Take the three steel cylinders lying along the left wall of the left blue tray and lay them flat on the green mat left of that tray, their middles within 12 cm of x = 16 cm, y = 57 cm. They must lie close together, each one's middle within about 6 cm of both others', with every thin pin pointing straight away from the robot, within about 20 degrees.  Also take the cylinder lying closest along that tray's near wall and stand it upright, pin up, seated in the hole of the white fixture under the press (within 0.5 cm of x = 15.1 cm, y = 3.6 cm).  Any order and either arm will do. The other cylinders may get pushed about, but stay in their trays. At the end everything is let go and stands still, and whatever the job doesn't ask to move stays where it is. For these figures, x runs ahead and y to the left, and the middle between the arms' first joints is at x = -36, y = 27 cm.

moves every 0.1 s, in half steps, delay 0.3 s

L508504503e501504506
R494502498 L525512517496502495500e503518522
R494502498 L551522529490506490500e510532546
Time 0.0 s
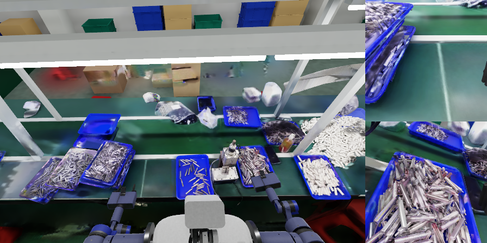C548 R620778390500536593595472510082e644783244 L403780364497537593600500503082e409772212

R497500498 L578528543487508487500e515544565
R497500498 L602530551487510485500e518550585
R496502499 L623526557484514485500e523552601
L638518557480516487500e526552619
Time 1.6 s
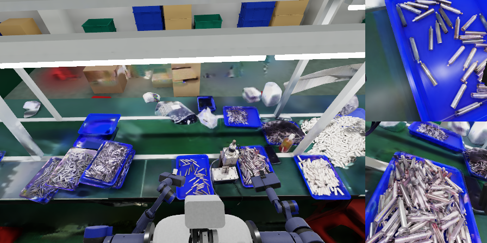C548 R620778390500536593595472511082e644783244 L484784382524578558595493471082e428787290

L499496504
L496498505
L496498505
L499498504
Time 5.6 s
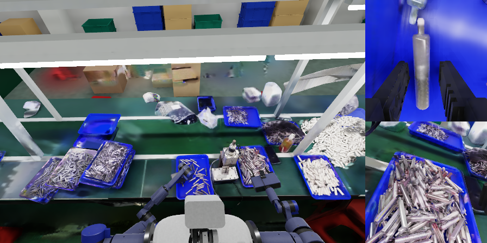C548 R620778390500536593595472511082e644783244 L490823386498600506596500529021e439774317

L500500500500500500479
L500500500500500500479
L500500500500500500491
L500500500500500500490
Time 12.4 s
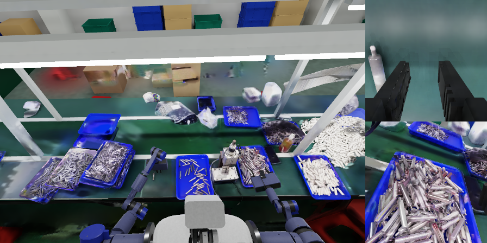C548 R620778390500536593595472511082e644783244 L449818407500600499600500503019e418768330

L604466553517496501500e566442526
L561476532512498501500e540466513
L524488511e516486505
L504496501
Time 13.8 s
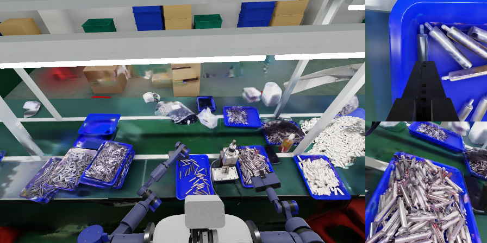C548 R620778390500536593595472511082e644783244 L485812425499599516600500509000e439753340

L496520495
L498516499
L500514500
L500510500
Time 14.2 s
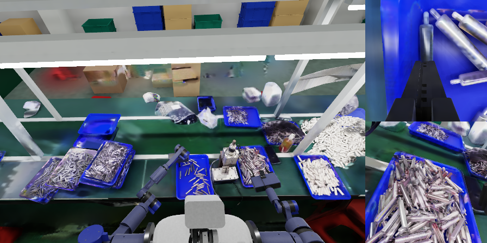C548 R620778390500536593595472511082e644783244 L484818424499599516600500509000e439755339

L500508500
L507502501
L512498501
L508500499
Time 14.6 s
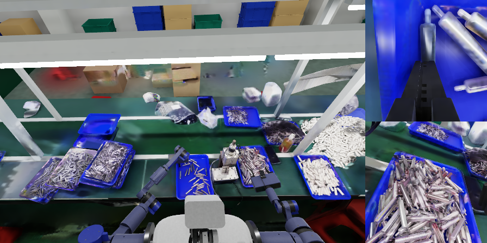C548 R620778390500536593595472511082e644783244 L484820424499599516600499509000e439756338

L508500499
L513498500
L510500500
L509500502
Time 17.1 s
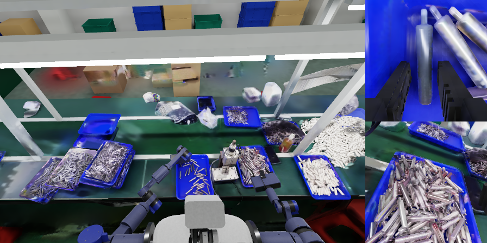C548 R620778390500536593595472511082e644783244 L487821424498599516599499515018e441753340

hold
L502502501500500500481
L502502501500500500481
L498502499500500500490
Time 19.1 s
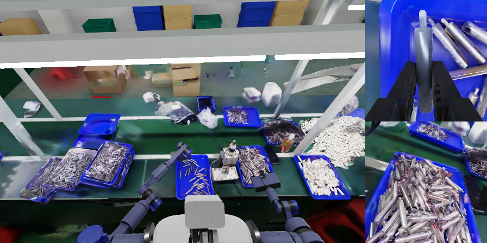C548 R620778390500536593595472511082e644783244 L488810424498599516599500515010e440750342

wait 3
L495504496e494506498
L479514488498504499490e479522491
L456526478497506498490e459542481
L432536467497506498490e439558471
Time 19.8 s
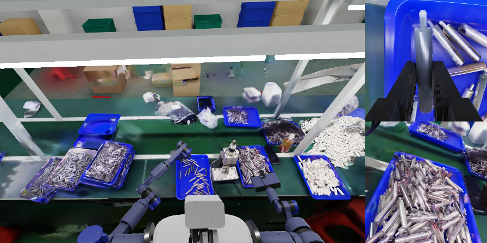C548 R620778390500536593595472511082e644783244 L488807424498599516599499515010e438750342

L412542457497508498490e425568460
L396542447497508498490e416572448
L387540440497508500490e414568438
L382534436499506502490e413562433
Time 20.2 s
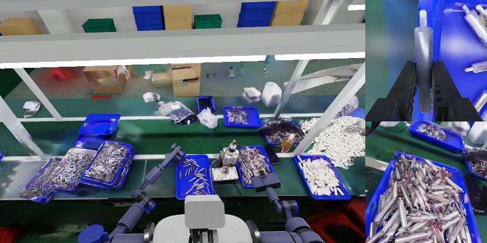C548 R620778390500536593595472511082e644783244 L477812419501599515599498510010e428759338

L391526435500506503490e420552430
L403518440499506504490e433540436
L427512451500504503490e451528449
L458508470e469516468
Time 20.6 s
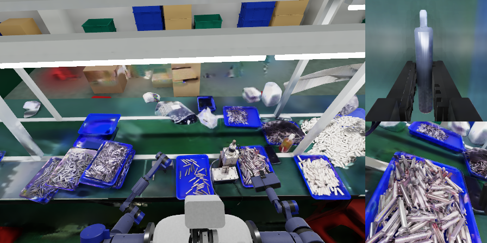C548 R620778390500536593595472511082e644783244 L450820405502599514600498503010e410773324

L484504488e489504489
L497500498
hold
hold
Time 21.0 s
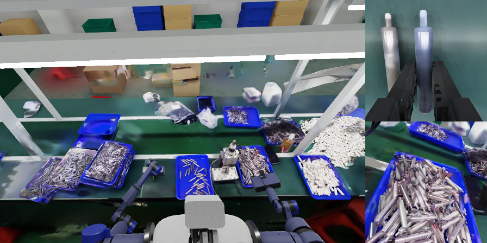C548 R620778390500536593595472511082e644783244 L440822398500599514600500502010e401778315

hold
L500510500
L501518498
L501516498
L500512500
L500510500
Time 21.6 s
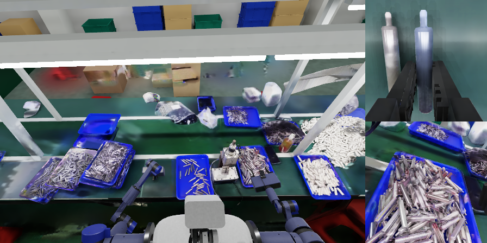C548 R620778390500536593595472511082e644783244 L440822398501599515600499502010e401779315

L500506500
L500504500
L500502500499502502514
L500502500499502502505
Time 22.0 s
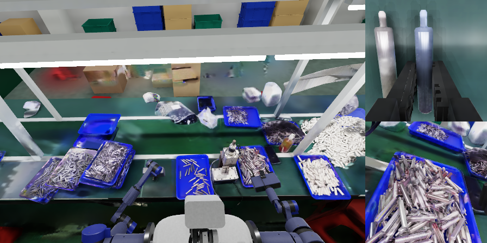C548 R620778390500536593595472511082e644783244 L440825398501599515600499502010e401779314

hold
hold
hold
hold
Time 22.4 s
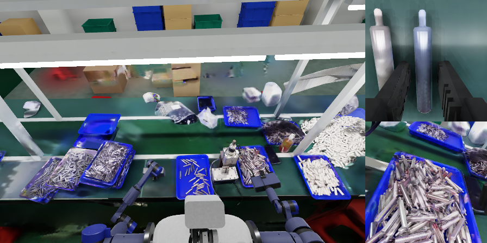C548 R620778390500536593595472511082e644783244 L440825398500599514600500501017e401779315

hold
L500488500
L500476500
L501474498
L502472501
L499480502
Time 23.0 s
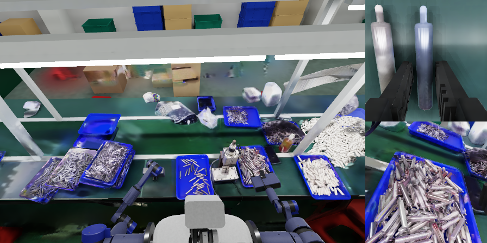C548 R620778390500536593595472511082e644783244 L440825398500599513600500501015e401779315

L500488500501500498505
L500490500500500500505
L500494500
hold
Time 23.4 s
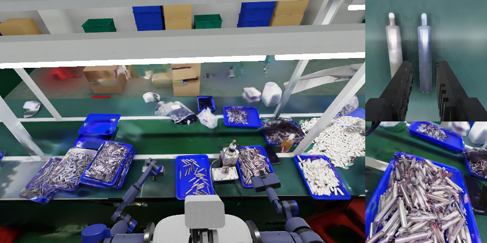C548 R620778390500536593595472511082e644783244 L440820398500599514600500500016e401778316

hold
hold
L522500504e514496508
L578496517495500496500e551484532
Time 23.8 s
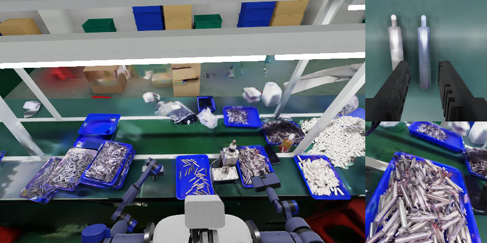C548 R620778390500536593595472511082e644783244 L440819398500599514600500500019e402777318

L638488524491502495500e593466557
L672474523491504498500e618450566
L677462516494504501500e623440560
L648460509496504502500e606440547
L594470502e568458527
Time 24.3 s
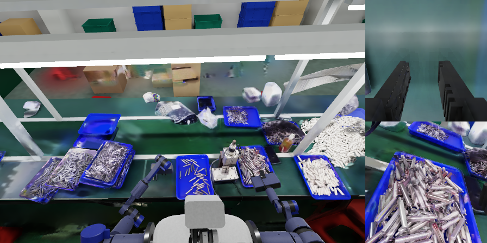C548 R620778390500536593595472511082e644783244 L460817401501600509600499500019e414773325

L536486500e527482511
L506496499
hold
hold
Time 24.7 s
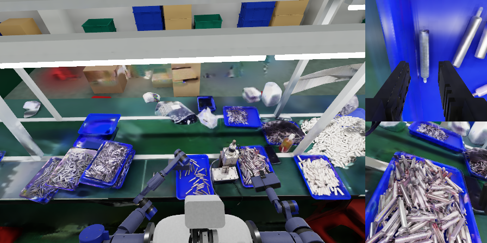C548 R620778390500536593595472511082e644783244 L487810403501600507600499498019e433763333

hold
L498512499499500502480
L498524499499500502480
L498528499500500500492
L498528496
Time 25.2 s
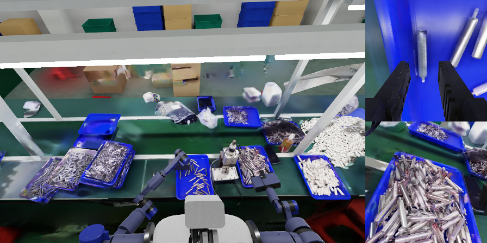C548 R620778390500536593595472511082e644783244 L487810403501600506600499498014e433763333

L498526496
L497524498
L497522498
L500514497
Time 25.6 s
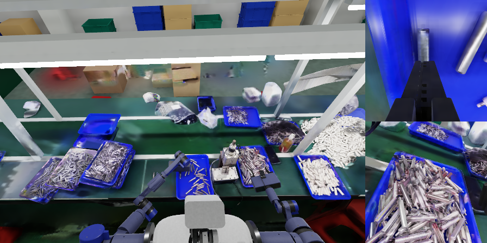C548 R620778390500536593595472511082e644783244 L486816402501600506600499498000e433764332

L500510500
L500512500
L500510500
L500508500
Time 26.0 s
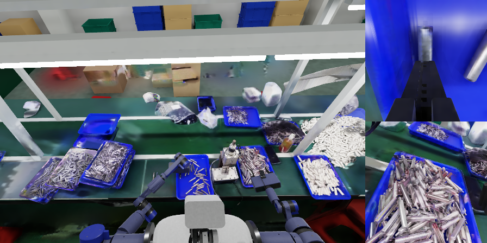C548 R620778390500536593595472511082e644783244 L486820402501600506600499498000e433765331

L504502501
L510498500
L513498500
L513500500
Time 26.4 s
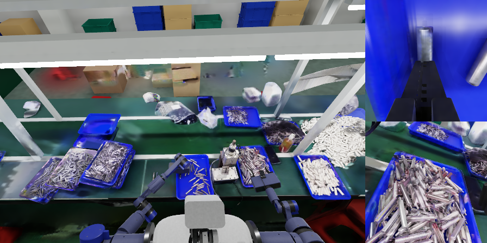C548 R620778390500536593595472511082e644783244 L486821402500600506600500498000e433766330

L507500501
L508500499
L511500499
L508500499
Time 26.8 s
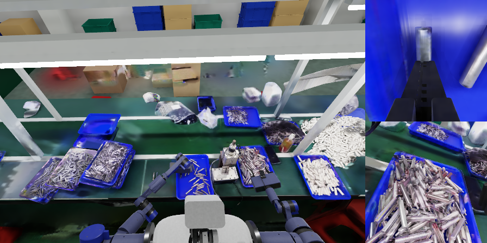C548 R620778390500536593595472511082e644783244 L487821402500600507600500498000e434765331

L506494499
L504488501
L499490502500500500519
L493496499500500500519
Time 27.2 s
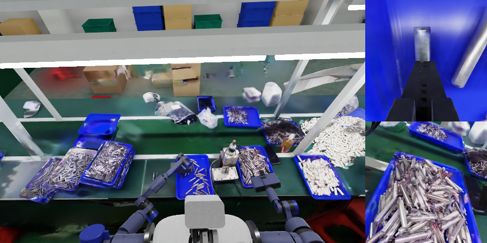C548 R620778390500536593595472511082e644783244 L489821402500600506600500498000e435764331

L493496499500500500511
L492496501
L492496501
L493498499
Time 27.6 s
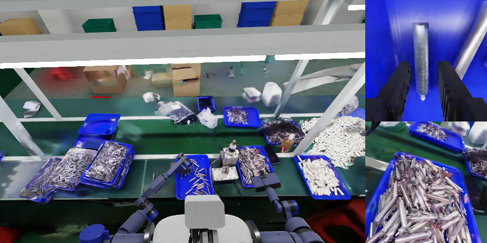C548 R620778390500536593595472511082e644783244 L489820401500600506600500498018e435764331

hold
hold
hold
hold
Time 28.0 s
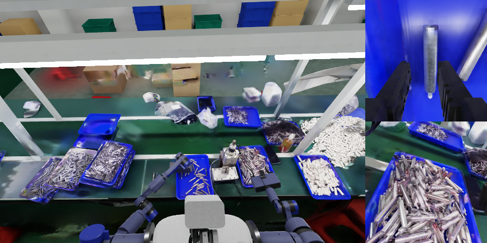C548 R620778390500536593595472511082e644783244 L488819402500600506600500499018e434765331

L504506501
L510512503
L507520501
L503526500
L500518500
L500508500
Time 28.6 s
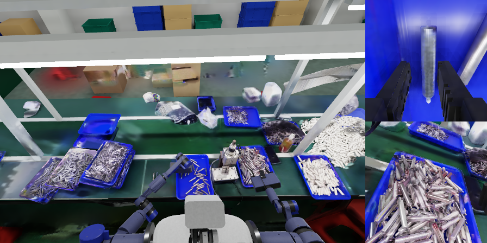C548 R620778390500536593595472511082e644783244 L488821402500600506600500499018e434765331

L500508500
L499506502
hold
L503502500500500500481
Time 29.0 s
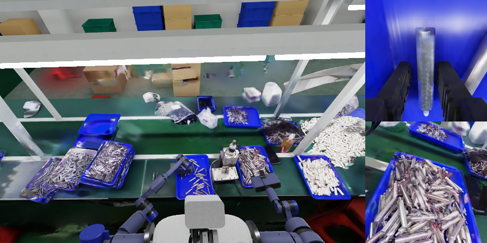C548 R620778390500536593595472511082e644783244 L488824402500600506600500499018e435765330

L502502501500500500481
L496504499500500500490
L501498498501500498491
L500502500500500500491
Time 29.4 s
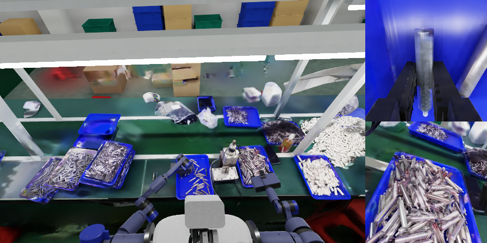C548 R620778390500536593595472511082e644783244 L489824402500600506600500498010e435765330

L500488500
L500476500
L500474500
L500472500
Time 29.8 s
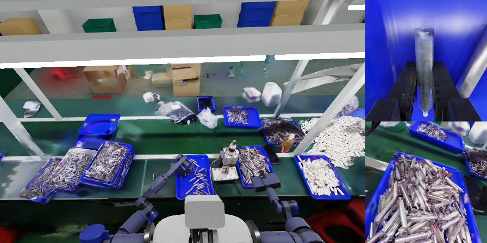C548 R620778390500536593595472511082e644783244 L489824402500600506600500498010e435765330

L500472500
L502474501
L503474500
L500472500
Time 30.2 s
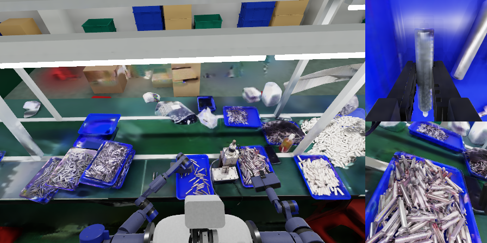C548 R620778390500536593595472511082e644783244 L489819401500600506600500498010e435764331

L500472500
L502472501
L502472501
L502474501
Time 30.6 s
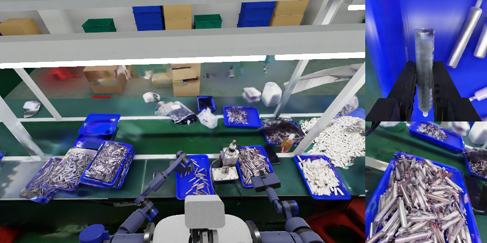C548 R620778390500536593595472511082e644783244 L488813401500600506600500498010e435763333

L500486500500544503491
L500496500501588506491
L499500502501596508491
L499500502501596508491
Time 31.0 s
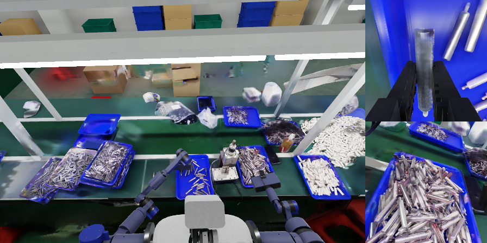C548 R620778390500536593595472511082e644783244 L489808401500600505600500490010e435761334

L499500502501594506491
L497500500501596506491
L497500500499596507491
L499500502499596507491
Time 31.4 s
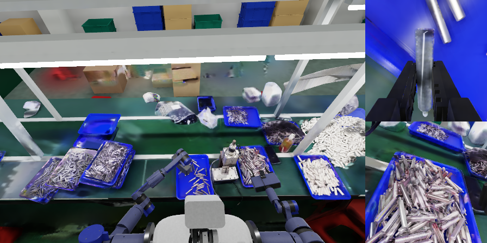C548 R620778390500536593595472511082e644783244 L489807401500600506566504425010e430758338

L499498502502596507491
L499500502501596508491
L499500502499596507491
L499498502501596506491
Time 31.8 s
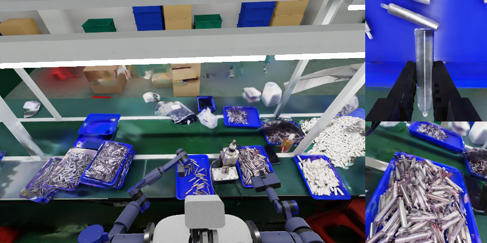C548 R620778390500536593595472511082e644783244 L488807401500600506495506400010e424755342

L499498502499594507491
L499500502499596507491
L499500502501596506491
L497500500502594507491
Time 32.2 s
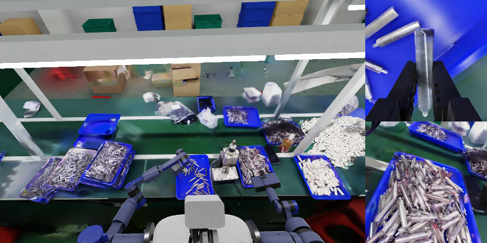C548 R620778390500536593595472511082e644783244 L489807402501600506427505432010e420750346

L499498502502552504491
L499498502499508502491
hold
hold
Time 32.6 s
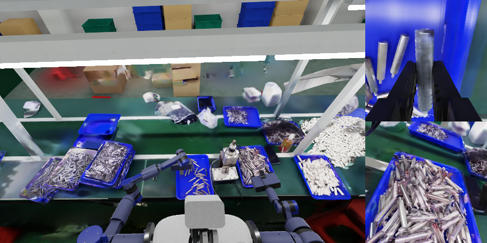C548 R620778390500536593595472511082e644783244 L489807402501600507400501497010e417746349

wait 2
L476510502e481508495
L415536502493502499491e438524485
L350558497484502501491e395536472
L316568486482502501491e377538460
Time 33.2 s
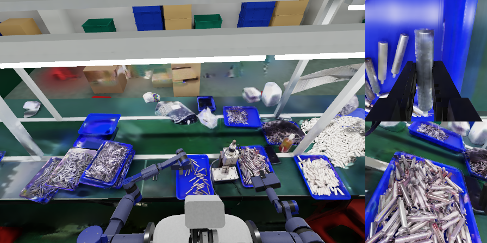C548 R620778390500536593595472511082e644783244 L488807403501600506400501497010e415746348

L324560479484502501491e382532454
L382536482492498501491e420518466
L453514492e468506485
L491504498
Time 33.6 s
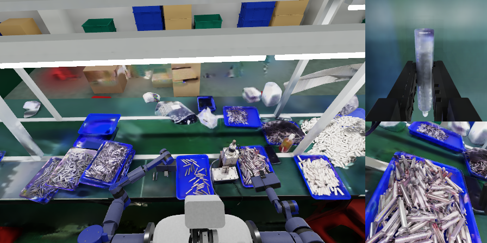C548 R620778390500536593595472511082e644783244 L452820401500600495400500500010e396752343

hold
hold
hold
L498510499
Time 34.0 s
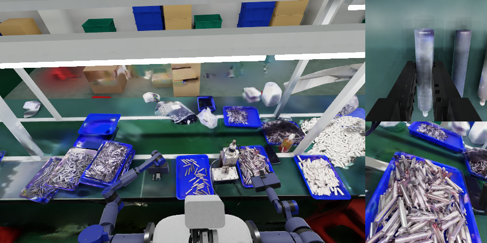C548 R620778390500536593595472511082e644783244 L446822399500600493400500499010e389754339

L496522499
L497520500
L500514500
L500508500
L500504500
L500502500500500500514
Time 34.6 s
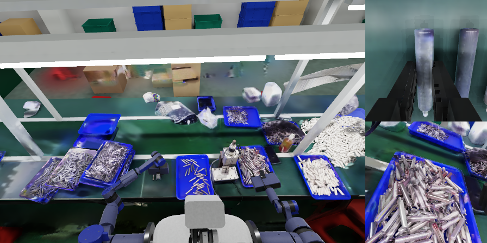C548 R620778390500536593595472511082e644783244 L446825400501600494400501499010e389755339

L500500500500502500505
hold
hold
hold
